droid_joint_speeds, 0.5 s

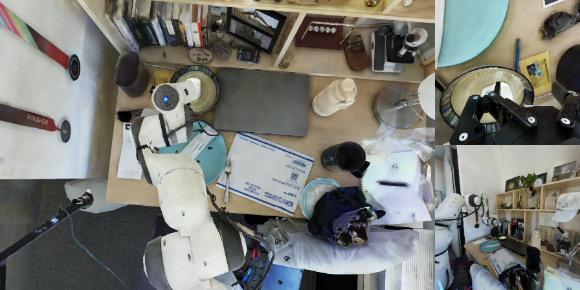R joints 24 33 3 -105 2 154 35, 631 325 88, 19 16 -97, 19 96 20, 88. Camera 392 91 1285, 9 2 -100, 22 -97 0

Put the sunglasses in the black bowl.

[0.25, -0.04, -0.07, -0.06, 0.19, -0.02, 0.73, 0.00]
